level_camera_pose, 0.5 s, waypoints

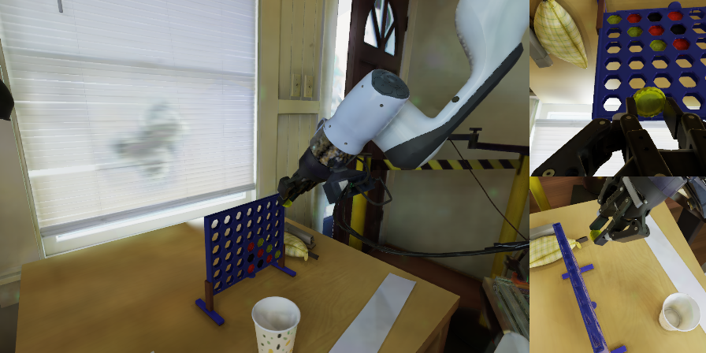R 58 216 635, -42 75 51, -76 2 -65, 31. Camera 479, 0 25 97, 100 -1 0
R514554409458575551424502435031

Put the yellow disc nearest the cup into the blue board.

R502546404443537573421500439000
